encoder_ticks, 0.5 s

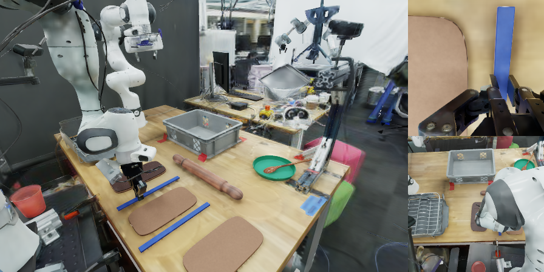R joints 25 30 3 -153 40 183 -20, 342 116 21, -1 -1 -100, -12 99 -1, 18. Camera 219 -526 546, 51 75 -43, 81 -58 -5
2334,2392,2079,313,2499,4128,1819,18

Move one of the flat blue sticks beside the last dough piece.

2465,2355,2007,328,2507,4066,1903,0
